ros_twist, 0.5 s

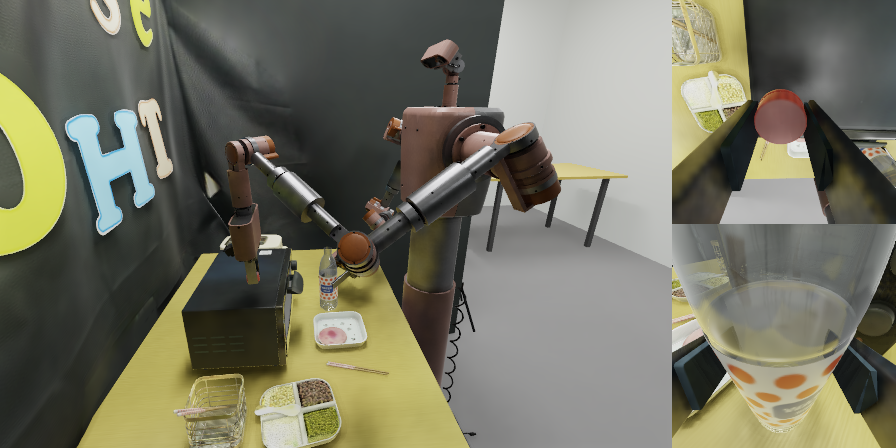R 361 31 106, 75 54 -37, 59 -81 0, 58. L 562 267 267, -4 -3 -100, 0 -100 3, 29. Camera 438 981 652, -10 -93 -34, -99 11 0

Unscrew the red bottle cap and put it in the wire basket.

right_twist: {linear: {x: 0.000, y: 0.000, z: 0.000}, angular: {x: 0.00, y: 0.00, z: 0.00}}
right_gripper: {position: 0.055}
left_twist: {linear: {x: 0.114, y: 0.301, z: -0.076}, angular: {x: 0.04, y: -0.07, z: -0.03}}
left_gripper: {position: 0.025}
